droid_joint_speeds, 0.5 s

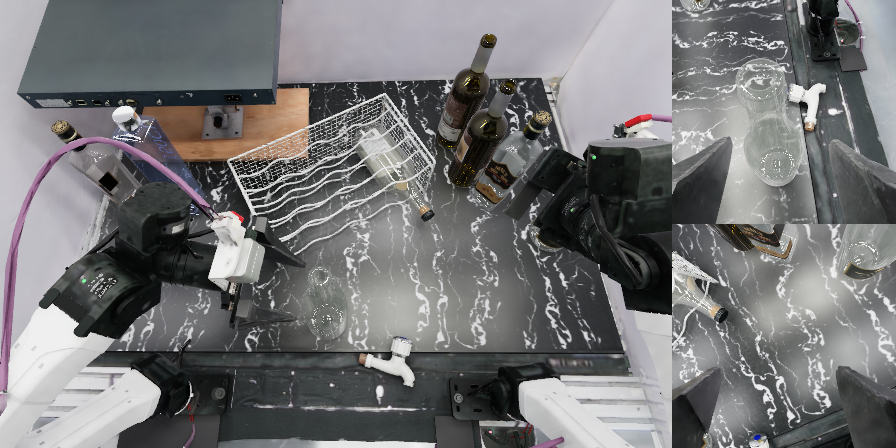R joints 8 59 77 -66 16 32, 242 -300 284, 67 -20 -71, -44 -88 -17, 87. L joints -31 54 54 -34 61 31, 133 65 270, -10 -96 -27, -99 10 -1, 73. Camera -9 -7 789, 42 2 -91, 1 -100 -2

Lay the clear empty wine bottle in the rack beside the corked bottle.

[0.00, 0.00, 0.00, 0.00, 0.00, 0.00, 0.00, -0.22, 0.08, -0.04, 0.24, -0.17, -0.14, 0.16]
